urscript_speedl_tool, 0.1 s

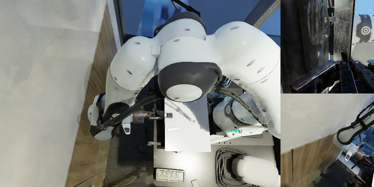R 130 763 139, 100 5 -2, 5 -100 -3, 4. Camera 838, 0 95 30, 100 0 0

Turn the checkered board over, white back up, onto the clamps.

speedl(in_tool([0.002, 0.004, 0.002, 0.00, 0.00, 0.00]), a=5)
rq_move(254)
